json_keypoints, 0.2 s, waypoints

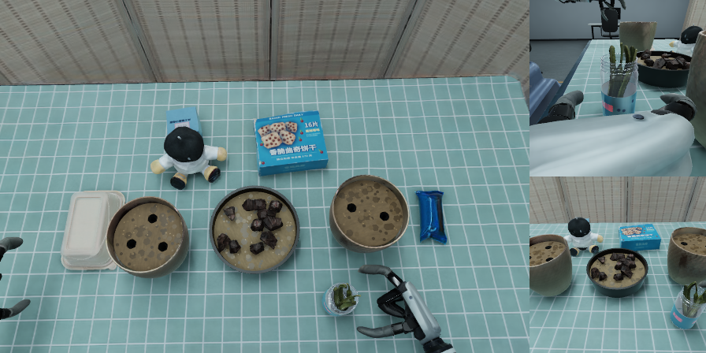R 278 -210 66, 12 98 -15, 99 -12 1, 99, tips -1 78 142, -7 168 142, -13 84 77, -31 89 70, -47 89 61. L 334 414 173, 46 -36 -81, 88 4 48, 96, tips -1 70 144, 10 156 152, 17 85 87, 30 82 75, 47 84 65. Camera 220 -23 861, 39 0 -92, -3 -100 -1
{"right": {"points": [264.4, -327.7, 83.4, 219.3, -202.9, 65.4, 337.2, -216.7, 66.1], "thumb": [-0.8, 77.9, 141.6], "index": [-6.8, 168.0, 141.9], "middle": [-13.0, 83.7, 76.8], "ring": [-31.0, 89.0, 70.1], "little": [-47.3, 88.6, 60.8]}, "left": {"points": [279.1, 457.6, 270.8, 385.0, 416.1, 201.3, 283.4, 412.0, 145.6], "thumb": [-0.6, 69.7, 144.3], "index": [10.1, 156.3, 152.1], "middle": [16.6, 84.5, 86.8], "ring": [29.6, 81.8, 74.7], "little": [47.0, 84.3, 65.4]}}

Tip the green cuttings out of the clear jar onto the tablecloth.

{"right": {"points": [268.0, -304.5, 77.5, 224.7, -179.6, 60.9, 339.5, -193.3, 61.0], "thumb": [-0.8, 77.8, 141.6], "index": [-6.8, 168.1, 141.9]}, "left": {"points": [279.1, 457.6, 270.8, 384.7, 416.1, 201.2, 283.7, 412.0, 145.8]}}
